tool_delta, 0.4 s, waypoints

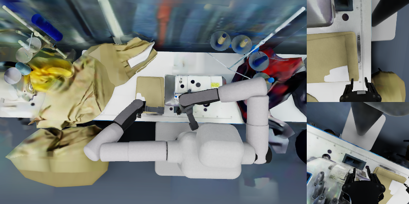R 182 1275 131, 5 99 -10, -93 1 -37, 38. L -99 1358 139, -6 100 -1, -5 -2 -100, 39. Camera 1416, 0 99 15, 100 0 0

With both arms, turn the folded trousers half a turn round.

R467571544473491508501 L500500500500500500499
